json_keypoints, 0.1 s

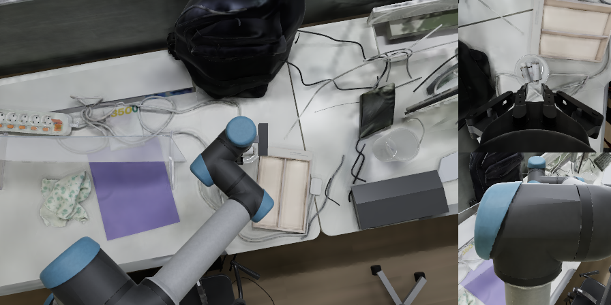R 470 491 152, 0 -1 -100, -21 -98 1, 31. Camera 410 351 1370, 2 10 -99, 98 -19 0
{"arm": {"points": [469.8, 491.8, 272.5, 474.9, 516.2, 152.3, 464.2, 465.9, 152.6]}}

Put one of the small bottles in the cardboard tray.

{"arm": {"points": [470.4, 491.2, 270.3, 475.1, 515.2, 150.1, 464.4, 465.0, 150.6]}}
